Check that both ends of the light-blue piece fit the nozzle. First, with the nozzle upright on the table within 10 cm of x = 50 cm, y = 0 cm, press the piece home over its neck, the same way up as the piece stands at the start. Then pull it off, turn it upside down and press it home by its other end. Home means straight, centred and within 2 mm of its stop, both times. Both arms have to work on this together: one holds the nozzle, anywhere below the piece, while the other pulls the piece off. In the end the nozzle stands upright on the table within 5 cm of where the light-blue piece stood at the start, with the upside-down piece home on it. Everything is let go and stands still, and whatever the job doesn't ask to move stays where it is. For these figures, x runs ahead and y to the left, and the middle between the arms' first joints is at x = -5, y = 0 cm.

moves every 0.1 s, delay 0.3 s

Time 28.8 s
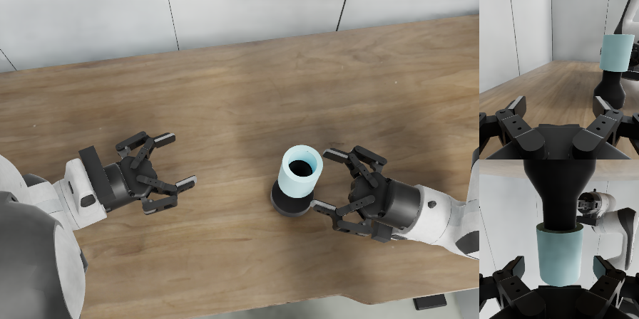C567 R532680319406484529471500404085e590575269 L476692333589509545545500411085e445579256

R508490497
R508491498
R506492498
R505492498
R505492497
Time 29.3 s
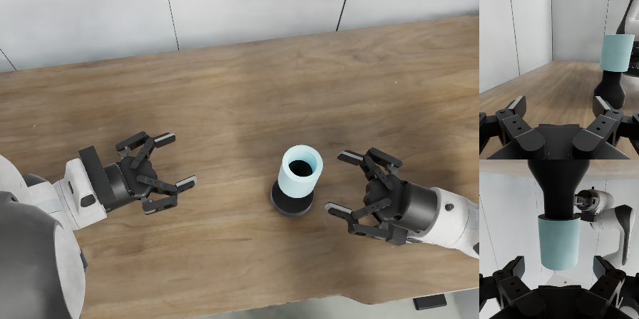C567 R536678318406484529471500404085e592573267 L476692333589509545545500411085e445579256

R505492498
R502494499
R500495499
R499496499
R499496500
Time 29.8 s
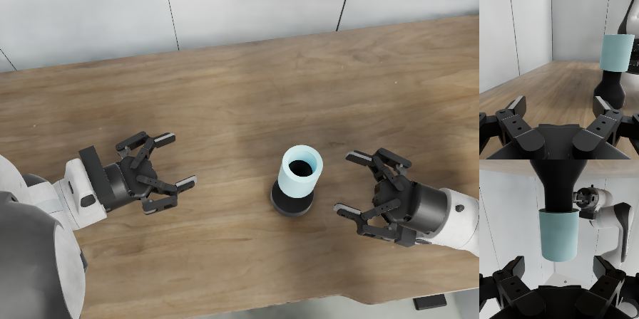C567 R539676317406484529471500404085e592572265 L476692333589509545545500411085e445579256

R499496500
R499496500
R499497500
hold
hold
hold
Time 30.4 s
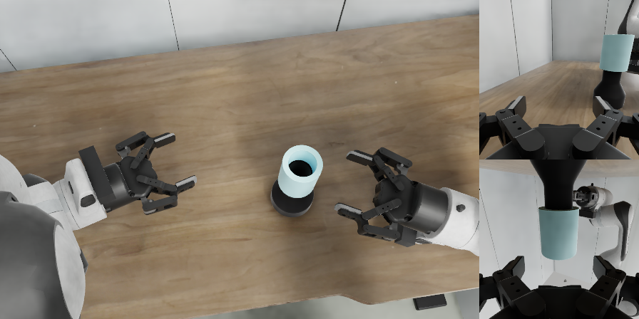C567 R538675317406483529471500404085e592572265 L476692333589509545545500411085e445579256

hold
hold
hold
hold
hold
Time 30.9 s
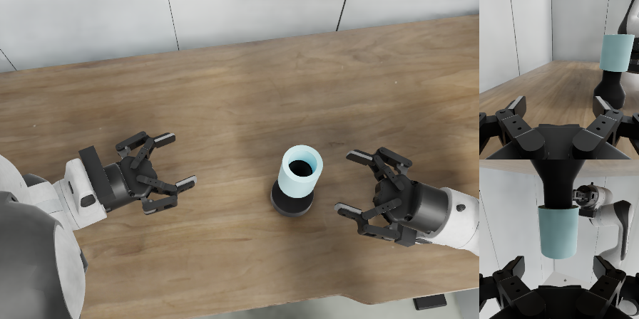C567 R538675317406483529471500404085e592572265 L476692333589509545545500411085e445579256

hold
hold
hold
hold
hold
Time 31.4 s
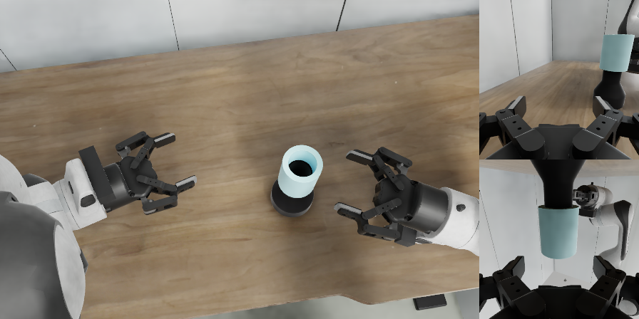C567 R538675317406483529471500404085e592572265 L476692333589509545545500411085e445579256

hold
hold
hold
hold
hold
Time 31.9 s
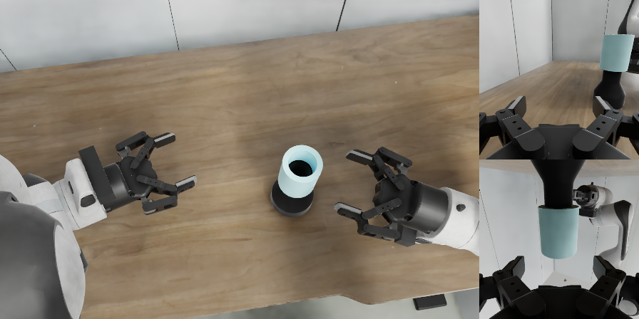C567 R538675317406483529471500404085e592572265 L476692333589509545545500411085e445579256

done
